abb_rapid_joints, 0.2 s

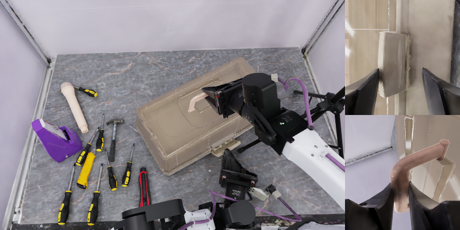R joints 26 84 70 -16 2 91, 396 -71 254, 78 36 -51, -46 -21 -86, 19. L joints -81 133 69 59 -64 80, 246 -137 105, 96 -28 -5, -7 -8 -99, 56. Camera 28 37 842, 45 0 -89, -3 -100 -1
T_ROB_R: MoveAbsJ [25.8,84.3,69.7,-15.8,2.2,90.6], vmax, fine, tool0;
T_ROB_R: g_MoveTo 19.3;
T_ROB_L: MoveAbsJ [-80.6,132.7,69.0,58.5,-64.0,80.0], vmax, fine, tool0;
T_ROB_L: g_MoveTo 55.8;

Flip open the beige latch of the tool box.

T_ROB_R: MoveAbsJ [25.9,85.1,77.0,-23.0,2.3,90.7], vmax, fine, tool0;
T_ROB_R: g_MoveTo 0.0;
T_ROB_L: MoveAbsJ [-85.5,132.6,68.0,52.1,-69.0,76.1], vmax, fine, tool0;
T_ROB_L: g_MoveTo 53.1;
